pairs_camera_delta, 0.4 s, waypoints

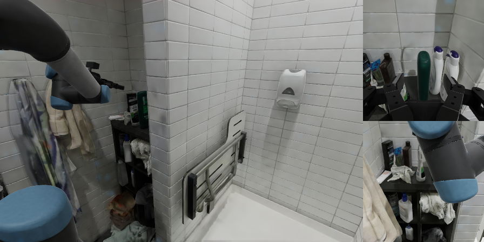R -330 -178 923, 66 10 75, 71 24 -66, 65. Camera 536, 0 -94 -34

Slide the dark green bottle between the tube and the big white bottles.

position x=-4 y=+0 z=-5 rotation rx=-0.1 ry=+0.0 rz=+0.0 grip=+1
